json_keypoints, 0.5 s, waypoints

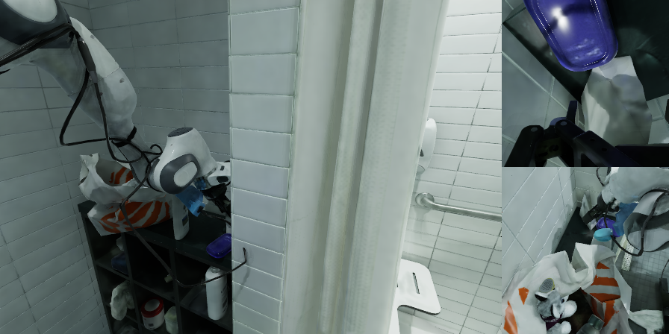R 620 -217 76, 32 -29 -90, 69 73 1, 81. Camera -66 -422 502, 93 19 -33, 20 -98 1
{"arm": {"points": [582.5, -182.1, 184.8, 585.7, -253.7, 76.1, 655.1, -180.3, 76.8]}}

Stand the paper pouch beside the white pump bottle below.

{"arm": {"points": [590.0, -188.3, 175.5, 592.7, -259.8, 66.9, 662.1, -187.5, 67.3]}}
